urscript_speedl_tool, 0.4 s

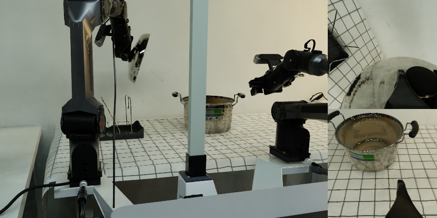R 337 134 1037, -20 51 84, 97 0 23, 44. L -148 10 1176, 5 67 75, 20 -74 65, 36. Camera 326, 0 19 98, 100 -1 0

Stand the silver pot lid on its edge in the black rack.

speedl(in_tool([0.000, 0.000, 0.000, 0.00, 0.00, 0.00]), a=5) # right
rq_move(143) # right
speedl(in_tool([0.036, -0.032, -0.022, 0.08, 0.07, -0.25]), a=5) # left
rq_move(255) # left
